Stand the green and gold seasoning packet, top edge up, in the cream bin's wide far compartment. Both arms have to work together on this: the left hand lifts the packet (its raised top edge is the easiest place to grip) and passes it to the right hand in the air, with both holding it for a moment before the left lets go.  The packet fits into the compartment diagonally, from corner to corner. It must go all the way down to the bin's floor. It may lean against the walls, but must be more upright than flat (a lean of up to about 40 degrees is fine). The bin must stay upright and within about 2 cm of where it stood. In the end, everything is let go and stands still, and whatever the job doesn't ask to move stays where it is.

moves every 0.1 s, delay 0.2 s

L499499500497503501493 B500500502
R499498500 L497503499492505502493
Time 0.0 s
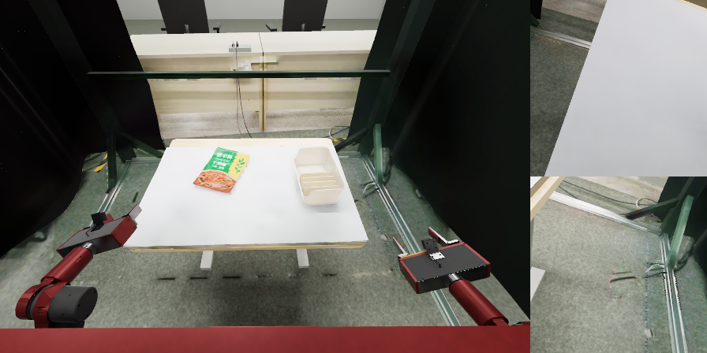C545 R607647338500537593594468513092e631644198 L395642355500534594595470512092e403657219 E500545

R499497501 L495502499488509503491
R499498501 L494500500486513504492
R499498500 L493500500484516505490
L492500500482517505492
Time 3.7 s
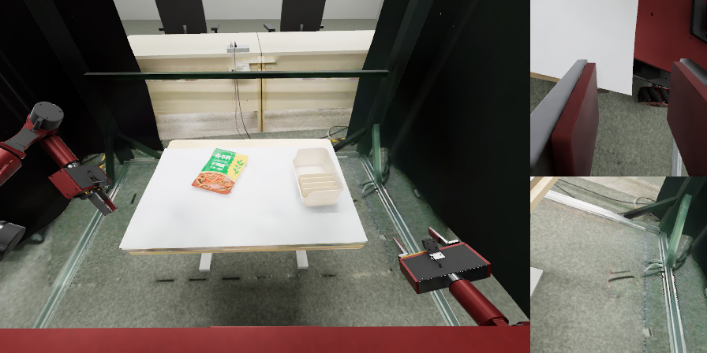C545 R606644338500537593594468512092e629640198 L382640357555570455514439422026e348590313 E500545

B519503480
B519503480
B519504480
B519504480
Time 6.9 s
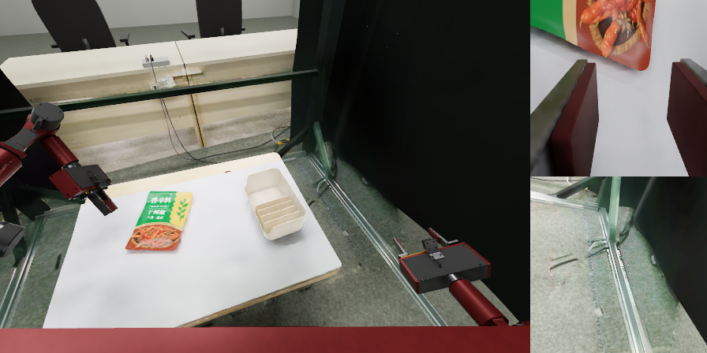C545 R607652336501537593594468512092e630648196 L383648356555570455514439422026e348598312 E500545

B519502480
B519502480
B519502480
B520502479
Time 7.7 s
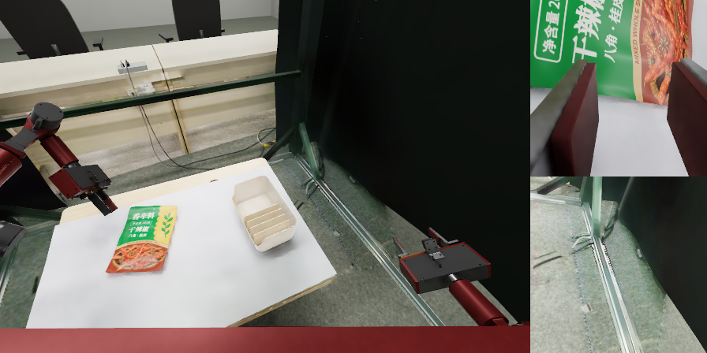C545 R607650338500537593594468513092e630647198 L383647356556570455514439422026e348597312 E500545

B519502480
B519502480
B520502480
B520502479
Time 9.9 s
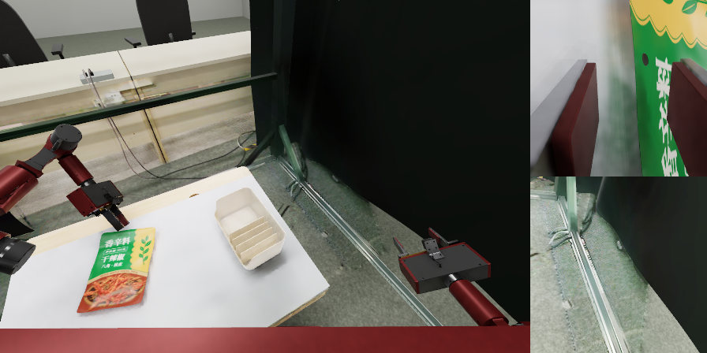C546 R606648338500537593594468513092e630644198 L387660350555570454513439422026e350604307 E500545

L501506489
L500503495500500500475
L500501499500500500475
L500500500500501500484
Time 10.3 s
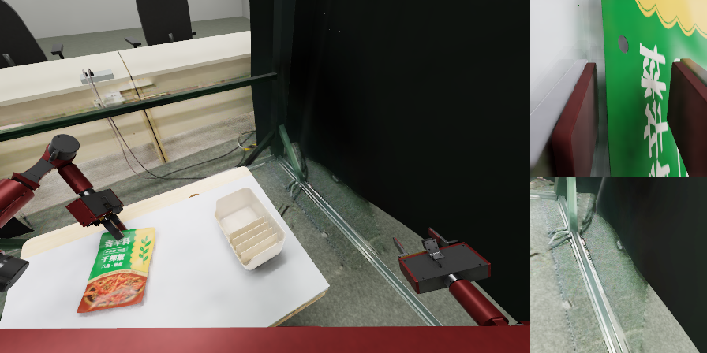C546 R606648338500537593594468513092e630644198 L388663345555569454513438423022e347609301 E500545

L500499500500501500485
L500499500500501499486
L500500500500500499486
hold
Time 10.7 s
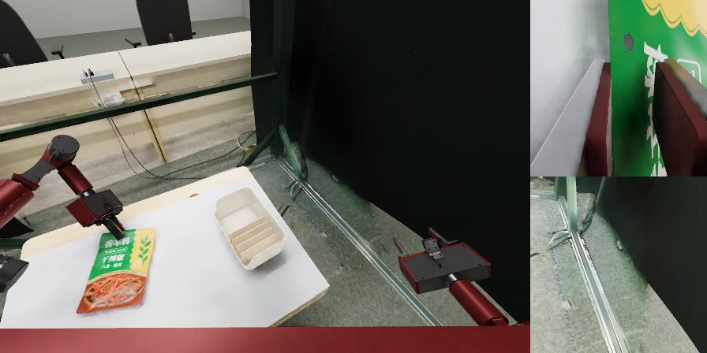C546 R606648338500537593594468513092e630644198 L388663345555569454514438423015e347609301 E500545

hold
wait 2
R491492500499497501500 L500492498
R482484500499495502500 L500484496
R470473500498491503492 L501473492
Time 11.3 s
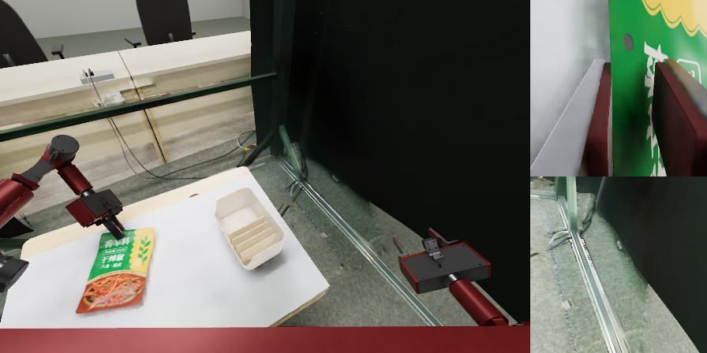C546 R606647337499538593594469514092e631645199 L388662345555569454513438423014e347609301 E500545

R461466500497488505492 L502465490500500500488
R452463501497486506493 L501459489501500500490
R444462500497484506494 L501455488501500500492
R440462501497482507493 L502454488500501500494
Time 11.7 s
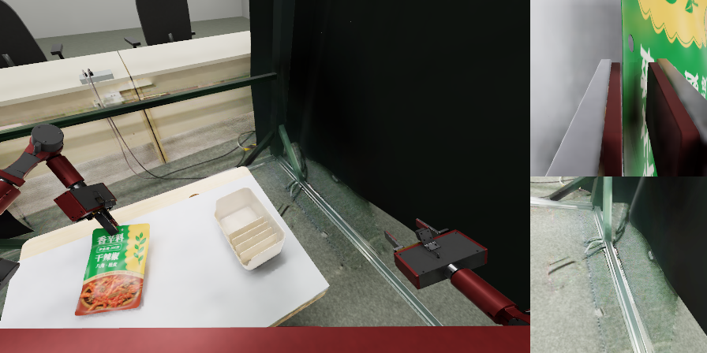C546 R591636337483541590593476529083e635648213 L389649341555569454513438423009e343608299 E500545

R439465501496482507494 L502454488
R437468500496481507494 L508453490502501500500
R437470500497481508495 L514454491504501500500
R436473500496481508493 L525459494506502500500
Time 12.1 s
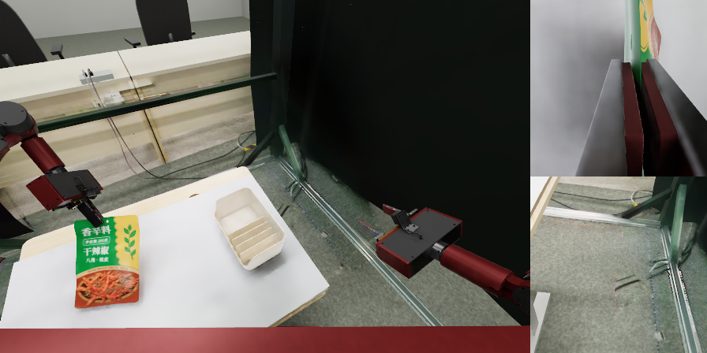C546 R565621337456543579583487554074e629652245 L390630336555569454512439422002e339604298 E500545

R434476499496481508494 L534463497508503501499
R432477498496480508494 L543469500511505500499
R433479498496480508495 L546476501512506500499
R433481499495480508493 L549480502512506501499
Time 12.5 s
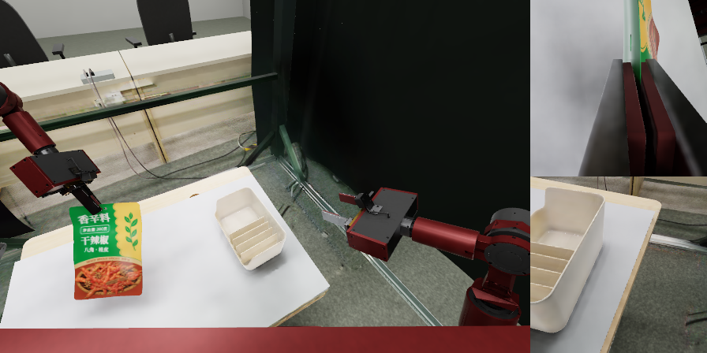C546 R537610336431541559565501576066e613651270 L402613333552575459509447415002e341599303 E500545

R432484498495480508494 L550482502513506500499
R432485497495480508494 L551484502513505500499
R432486497495480508495 L552485503513505501499
R440488498496482508494 L546489502512505500499
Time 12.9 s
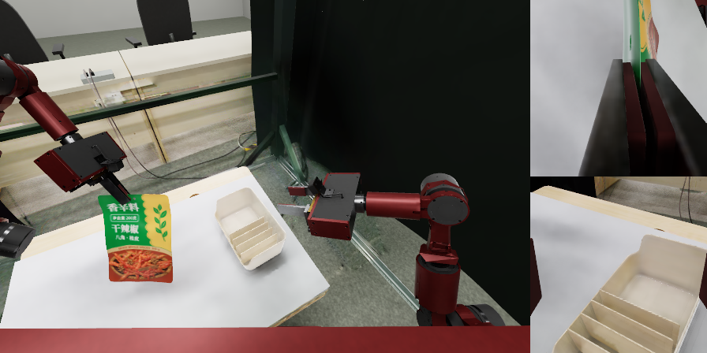C546 R508604335412535532538513591057e596647283 L423604334549582470501465406002e353597312 E500545

R450491498496485506494 L539491501510505500499
R465494498497490504493 L528494501506503501499
R476495498498493503495 L519496501504501500499
R488497498499496502500 L509498500
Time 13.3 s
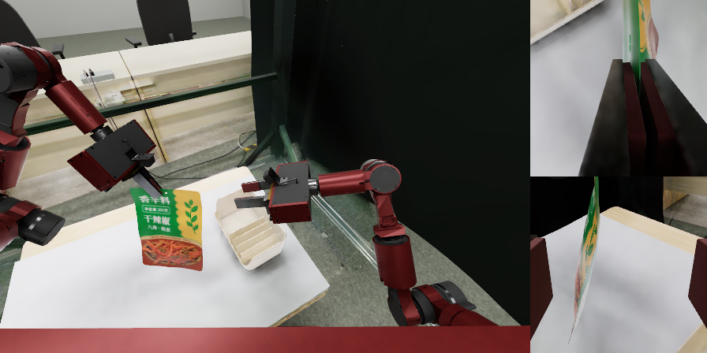C546 R484599334404527507513522597049e581642289 L441600335546587480493481402002e365595320 E500545

R497498500
hold
hold
R491503499
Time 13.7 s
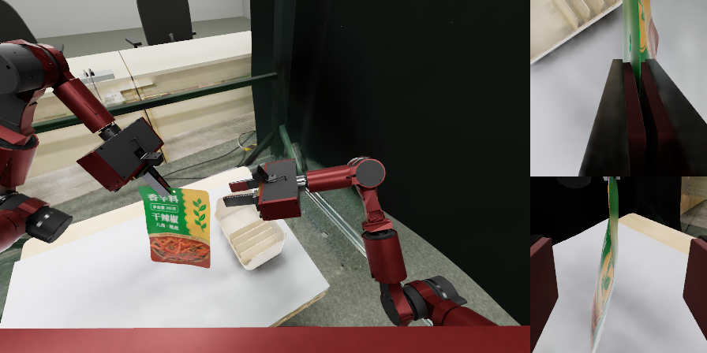C546 R479598334403525502508523597047e577640290 L445599335546587482492484402002e369594322 E500545

R482505498502500501500
R476505498502500501492
R472506498501501501492
R474506499501500501490
R477505500501500500491
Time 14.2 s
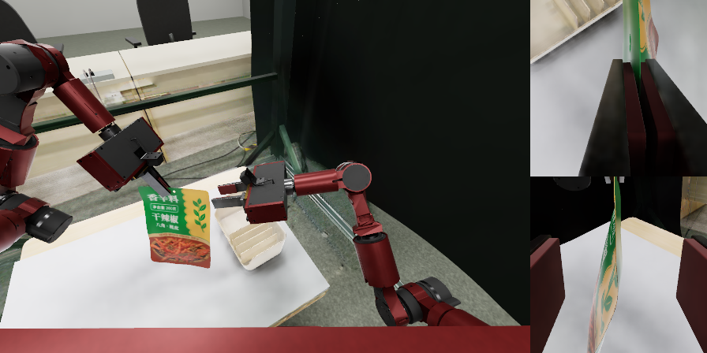C546 R471600334403523503508521597041e573640288 L445599335546587482493483402002e369594322 E500545

R483503500500500500490
R489502500500500500492
R495501500500500500473
R499500500500500500474
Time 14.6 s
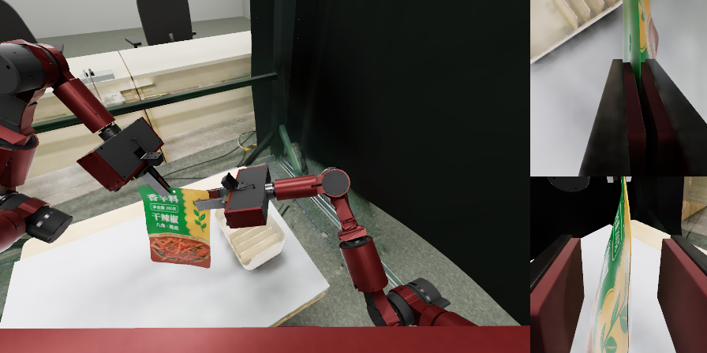C546 R462603333403523503508521597026e569640286 L445599335546587482493483402002e369594322 E500545

hold
hold
hold
hold
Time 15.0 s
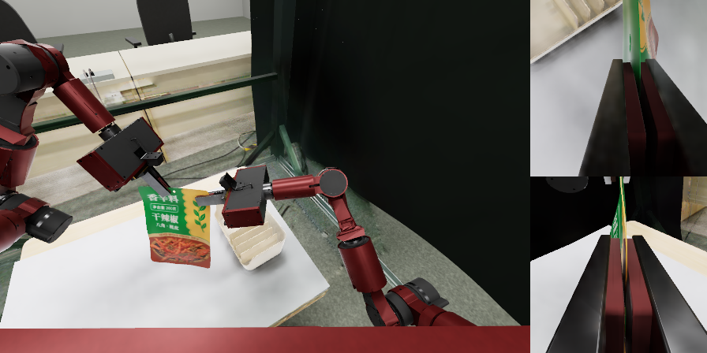C546 R462603333403523503508521597001e568640286 L445599335546587482493483402002e369594322 E500545

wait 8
L500500500500500500540
L500500500500500500540
L500500500500500500528
L500500500500500500509
hold
hold
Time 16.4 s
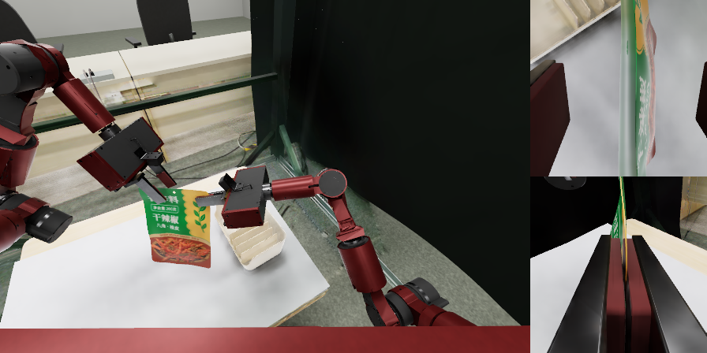C546 R462603334403524503508520598001e568640286 L445599335546587482493483402049e369594322 E500545

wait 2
L494491502
L488482504
R505494504 L471481506
R510489509502500500500 L457482507
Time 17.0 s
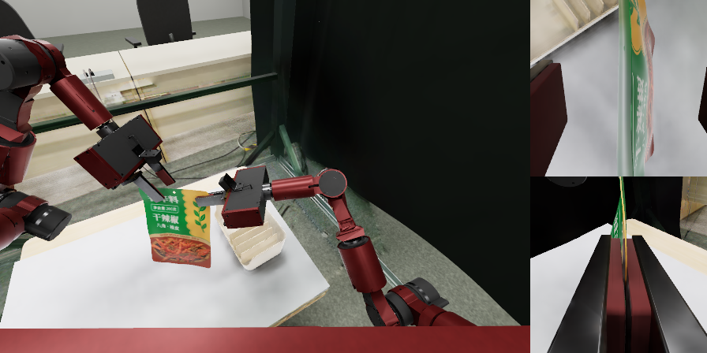C546 R462603334403524503508520598001e568640287 L444596336546587482493483402050e367592322 E500545

R517483516504500499500 L454489506
R523478520505500499500 L455496504
R530478526508501499500 L466499502e485502491
R534481530510501498500 L477500502e492503494
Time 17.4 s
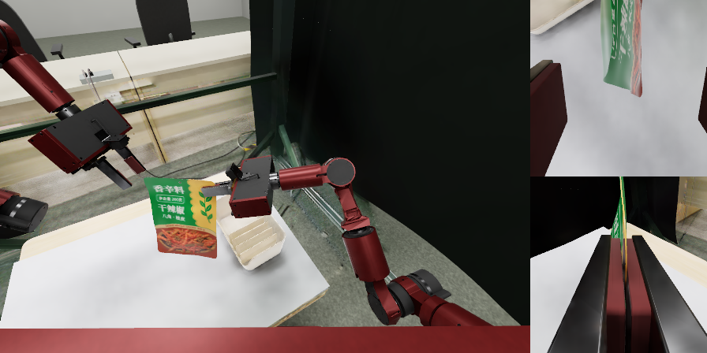C546 R467597338403524503508517598001e570637292 L426590338546587482493484402050e358587319 E500545

R536486533511501498500 L489500501
R537490533512501498500 L497500500
R534496530511501497500
R529500526510501498500
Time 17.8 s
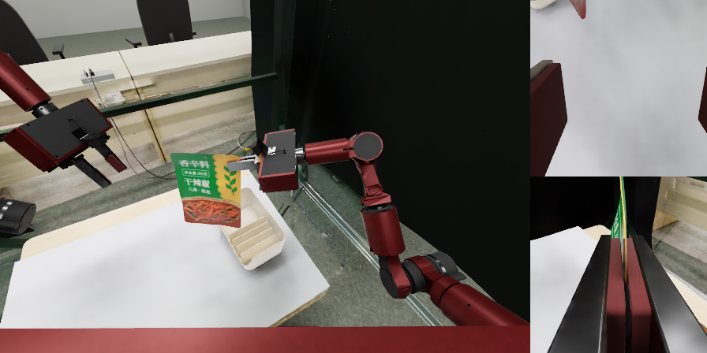C546 R481590351403525508509501600001e579631302 L418590339546587483493484402050e354587317 E500545

R521500518508500499500
R514500512505500499500
R507501506
R502500502
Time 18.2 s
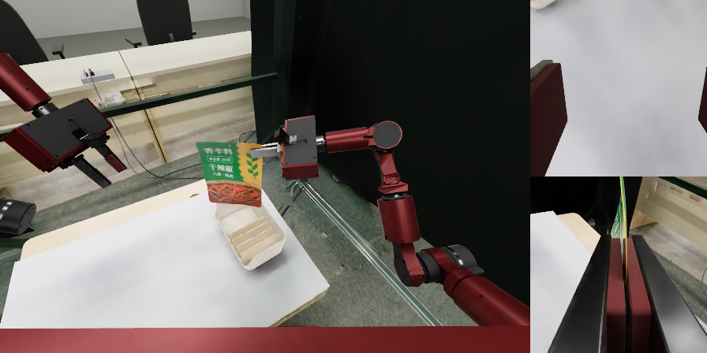C546 R492589361404526512509488599001e587629306 L418590339546587482493484402050e354587317 E500545

hold
hold
R501509500
R501517500
R501528500499501499500
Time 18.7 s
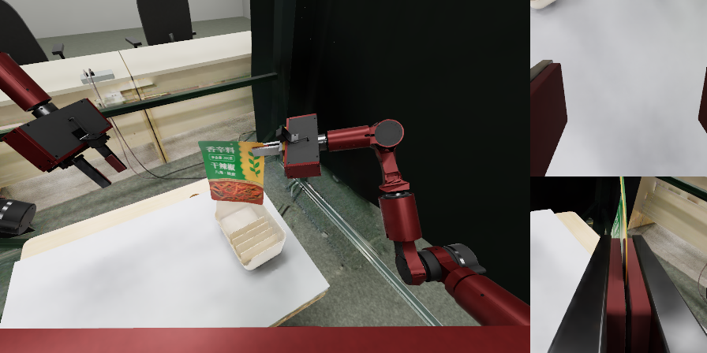C546 R493590361404526512509486599001e588629306 L418590339546587482493484402050e354587317 E500545

R501535500
R501535500
R501534499
R501531499
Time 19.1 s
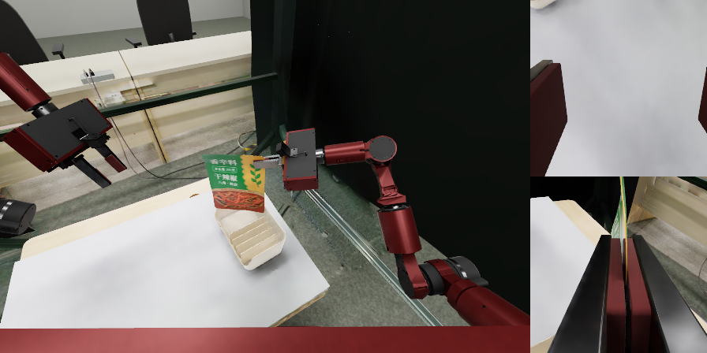C546 R493602361405527513510486599001e589635300 L418590339546587482493484402050e354587317 E500545

R501528499
R501521499
R501516499
R500512499
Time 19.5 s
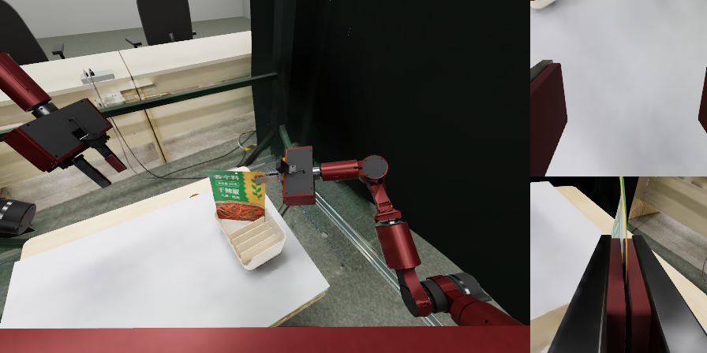C546 R494614361405527513510487599001e590640293 L418590339546587482493484402050e354587317 E500545

R500508500
R500504500
hold
hold
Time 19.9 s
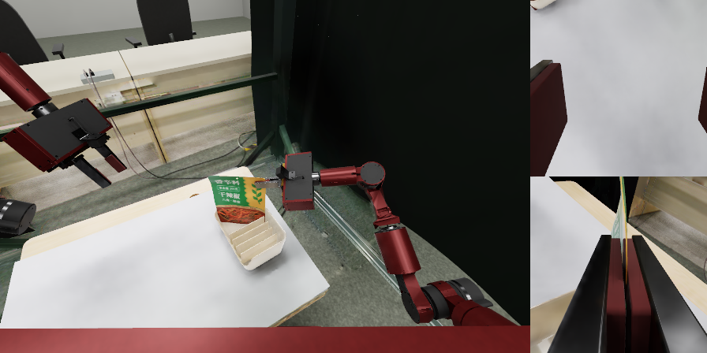C546 R494618361405527513510487599001e591642291 L418590339546587482493484402050e354588317 E500545

hold
R500500500500500500540
R500500500500500500540
R500500500500500500540
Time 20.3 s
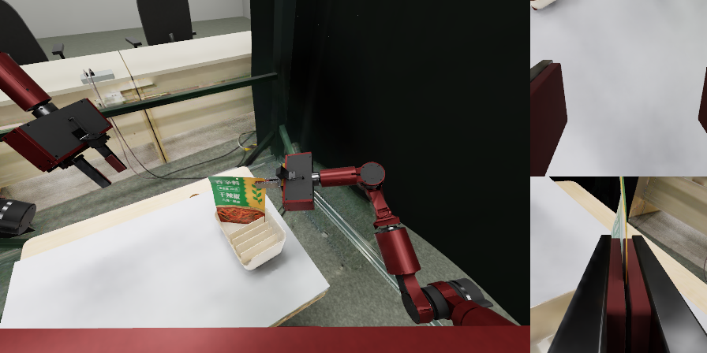C546 R494618361404527513510487599011e591642291 L418590339546587482493484402050e354588317 E500545

R500500500500500500535
R500500500500500500517
hold
hold
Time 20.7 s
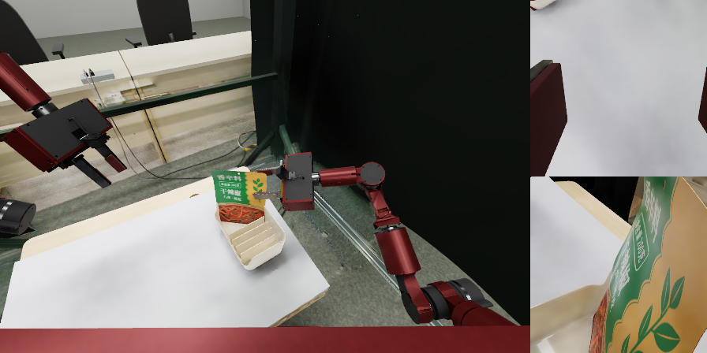C546 R494618361404527513510487599074e591642291 L418590339546587482493484402050e354588317 E500545

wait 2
R508496499
R515492498
R524487497
R532484495
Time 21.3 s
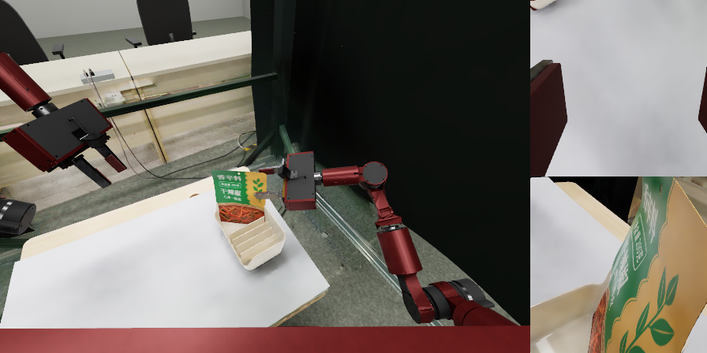C546 R496617361404526513510487599075e592642291 L418590339546587482493484402050e354588317 E500545

R533484496
R530485496
R522489497
R515492498
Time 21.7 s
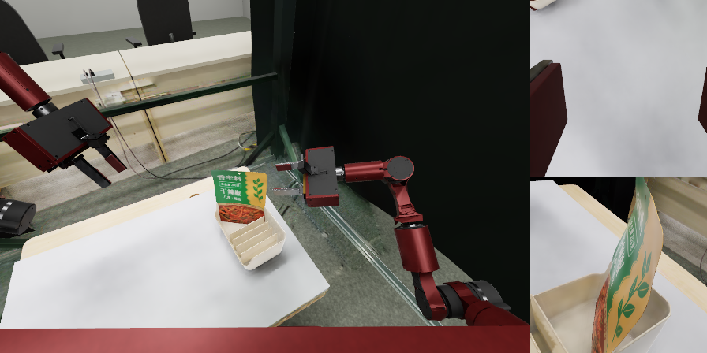C546 R509611359404526513510487599075e599641292 L418590339546587482493484402050e354588317 E500545

R508496499
R502499500
hold
hold
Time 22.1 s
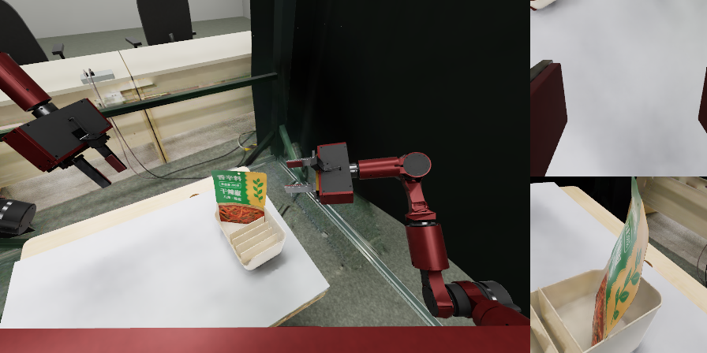C546 R514608358404526513510487599075e603641293 L418590339546587482493484402050e354588317 E500545

hold
hold
hold
hold
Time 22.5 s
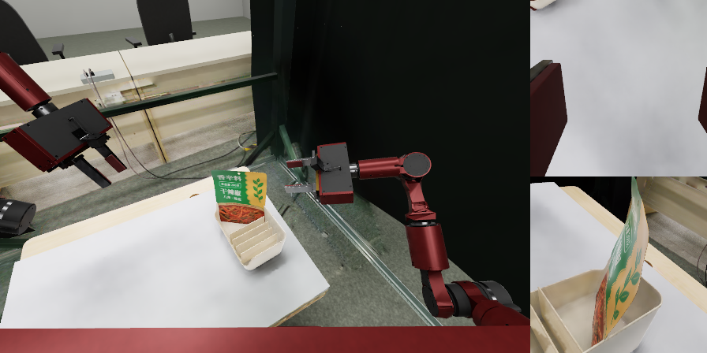C546 R514608358404526513510487599075e603641293 L418590339546587482493484402050e354588317 E500545

hold
hold
hold
hold
